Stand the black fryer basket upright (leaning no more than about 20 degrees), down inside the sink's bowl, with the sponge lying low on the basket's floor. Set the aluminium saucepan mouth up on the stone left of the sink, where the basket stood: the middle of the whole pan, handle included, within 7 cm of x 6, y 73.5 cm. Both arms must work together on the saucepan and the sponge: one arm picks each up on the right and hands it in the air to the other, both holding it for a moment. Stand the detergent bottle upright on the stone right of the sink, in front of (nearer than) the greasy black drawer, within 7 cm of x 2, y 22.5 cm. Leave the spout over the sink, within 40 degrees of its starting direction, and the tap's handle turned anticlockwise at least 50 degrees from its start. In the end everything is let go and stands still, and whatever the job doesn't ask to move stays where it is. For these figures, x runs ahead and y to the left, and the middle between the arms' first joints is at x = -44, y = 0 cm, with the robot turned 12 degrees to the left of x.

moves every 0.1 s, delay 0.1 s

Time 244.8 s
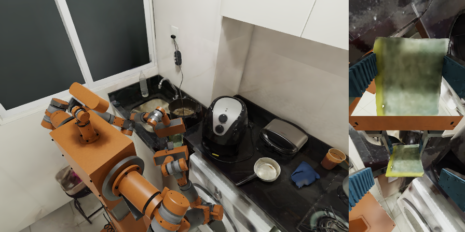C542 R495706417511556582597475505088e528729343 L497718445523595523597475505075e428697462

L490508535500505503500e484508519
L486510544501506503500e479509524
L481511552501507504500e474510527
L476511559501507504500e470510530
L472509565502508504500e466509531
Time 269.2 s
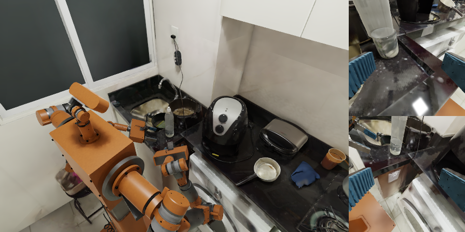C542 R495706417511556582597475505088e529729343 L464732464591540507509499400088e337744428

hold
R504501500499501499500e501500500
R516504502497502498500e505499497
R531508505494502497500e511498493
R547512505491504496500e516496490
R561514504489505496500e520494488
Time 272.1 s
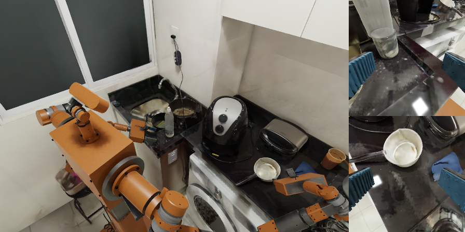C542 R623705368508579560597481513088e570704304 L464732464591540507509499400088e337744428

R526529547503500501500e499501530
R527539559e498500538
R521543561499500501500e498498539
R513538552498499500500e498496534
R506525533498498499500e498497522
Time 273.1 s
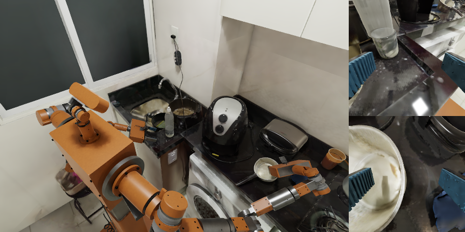C542 R637727400507579560597481514088e568703323 L464732464591540507509499400088e337744428

hold
R500500500500500500460
R500500500500500500460
R500500500500500500460
R500500500500500500460
R500500500500500500460
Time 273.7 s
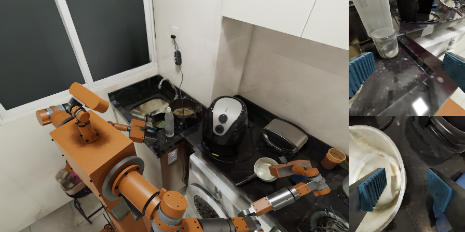C542 R637727400507579560597481514047e568703323 L464732464591540507509499400088e337744428

R500500500500500500460
R500500500500500500472
R500500500500500500485
R500500500500500500495
R500500500500500500495
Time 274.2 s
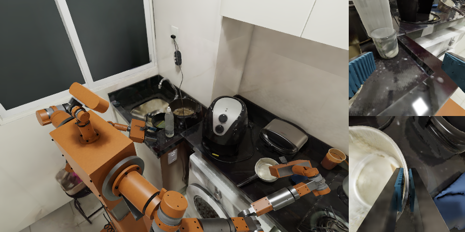C542 R637727400508579560597480514006e568703323 L464732464591540507509499400088e337744428

R500500500500500500495
R498496499501501501495e500501499
R492488495e499503495
R483478489503500501495e497506490
R475470483504501501495e495510486
R468467478e495510483
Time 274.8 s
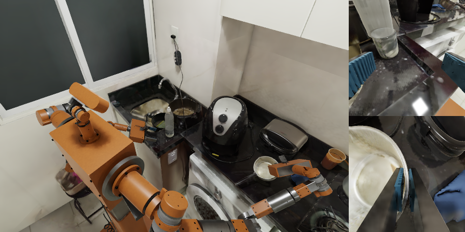C542 R631720397506577563598482512006e568705320 L464732464591540507509499400088e337744428

R461469473501500500495e495510481
R457471470e494510480
R456477469499499499495e494509480
R457484470497499498495e494508482
R462490472497500498495e494507484
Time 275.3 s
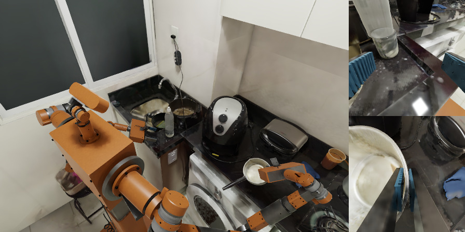C542 R608704381506577563598482513006e565710311 L464732464591540507509499400088e337744428

R471495478497500498495e495505487
R483498487e498503493
R494499496e499501498
hold
hold
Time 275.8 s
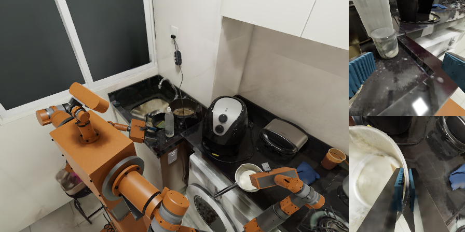C542 R598702373508579561597480513006e563712306 L464732464591540507509499400088e338744429

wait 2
L503499498499501500500e502500504
L511496491496503501500e513501510
L521490481493506502500e528502518
L529483472491509503500e541501526
L532479465491511505500e551497532
L531474460493513507500e560491537
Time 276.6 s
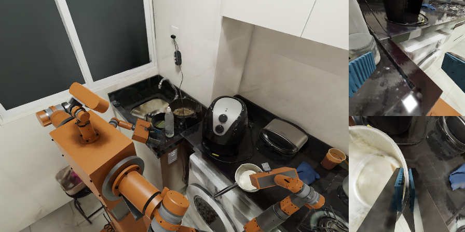C542 R598702373508579561597480513006e563712306 L474727453589545492498486401088e351743438

L526473457495514510500e565484541
L520473458499514512500e568476542
L511475462503514514500e569468540
L503477470507511515500e566461538
L497480481512508515500e560456533
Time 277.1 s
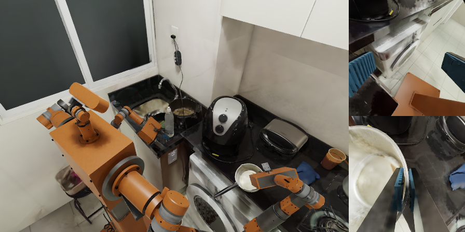C542 R598702373508579561597480513006e563712306 L483716431570565469478478405088e385732459

L493483490514506514500e554454528
L492485498515504511500e545456522
L492488504514502509500e535461516
L494489506511500507500e526469511
L497492504507500503500e515481506
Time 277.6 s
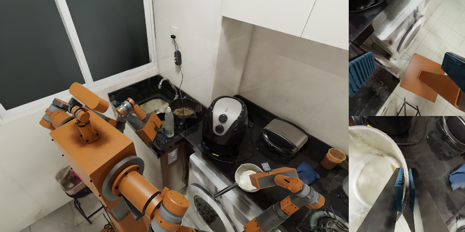C542 R598702373508579561597480513006e563712306 L478709428549585483474496403088e409711472

L500496501e505493502
hold
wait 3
R498502502499501501495e500501502
R492508508497502502495e498503508
R484515517495503503495e494506515
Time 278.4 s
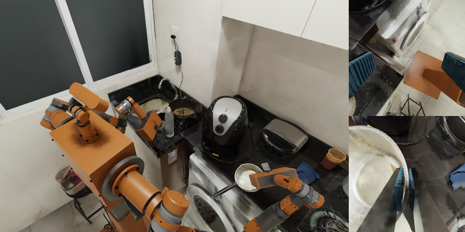C542 R597703374508580560598482512006e563713307 L478707429548587487474500403088e412707474

R476520524493505504495e492508523
R469523529491507503495e489509529
R462524534490508502495e486510534
R456522536491509502495e483509538
R452517537492511500495e480509541
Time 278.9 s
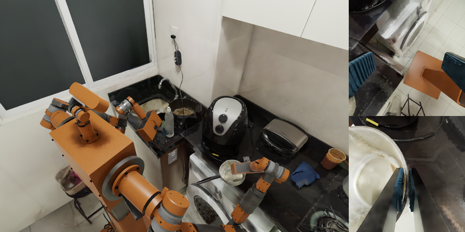C542 R581715388510589544599489500006e557717321 L478707429548587487474500403088e412707474

R449512536494512497495e478507542
R446507535497511496495e475506541
R444502533500511495495e474504541
R445496529503512494495e473502539
R446492525506511494495e473500536
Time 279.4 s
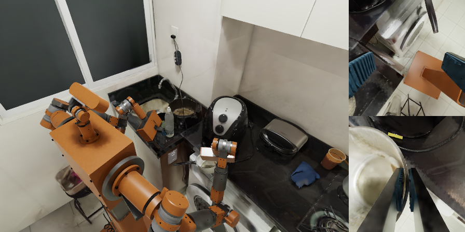C542 R553719405526591534595482476006e544720342 L478707429548587487474500403088e412707474

R449489522508510494495e474499533
R454488517509509495495e476497529
R459488514509506496495e479497524
R468490510508505497495e482497519
R476492506507504498495e487498514
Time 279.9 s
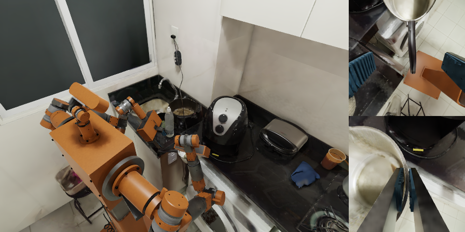C542 R529714414540582541587479456006e531719357 L478707429548587487474500403088e412707474

R486495503504502499495e492498508
R495498502e497499503
hold
hold
hold
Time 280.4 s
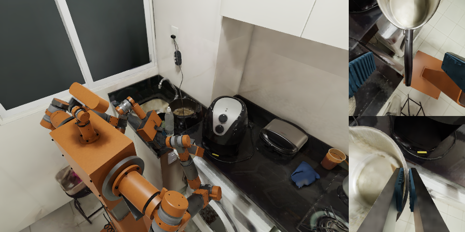C542 R524712415543579543585480452006e528719361 L478707429548587487474500403088e412707473

hold
L509514497e496508494
L524540491e488524484
L524546490500501501500e487526482
L509524494e493512491
L501504499
hold
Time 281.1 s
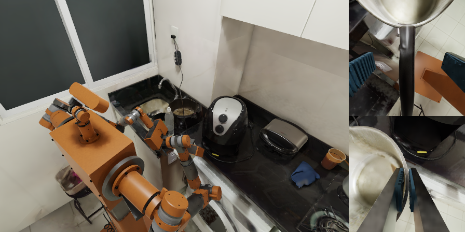C542 R524712415543579543585480452006e528719361 L486722426547587486473499404088e408715468

hold
hold
L500500500500500500460
L500500500500500500460
L500500500500500500460
L500500500500500500460
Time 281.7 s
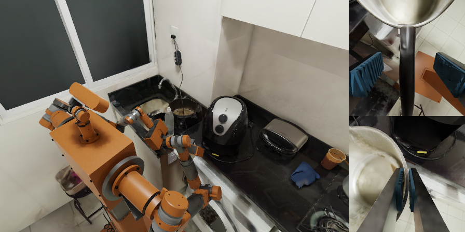C542 R524712415543579543585480452006e528719361 L486722426547587486473499404060e408714468

L500500500500500500460
L500500500500500500460
L499501500500500500471
L500500500500500500483
L500500500500500500483
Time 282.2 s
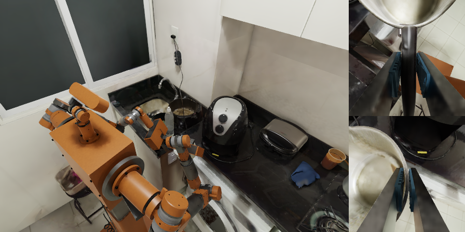C542 R524712415543579543585480452006e528719361 L486722427547587487473500404019e408714468

L500500500500500500483
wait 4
R500500499500500500540
R500499500500500500540
R500499500500499500540
R500500500500499500533
R500500500499500500521
R500500500500500500508
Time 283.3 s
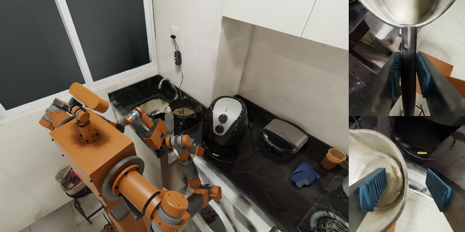C542 R524712415543579544585481452056e528719361 L486722427547587487473500404019e408715468

hold
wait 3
R498495498501499499500e496500502
R494484493504498496500e488501507
R490474486508498494500e479501511
R488472481509498495500e474501513
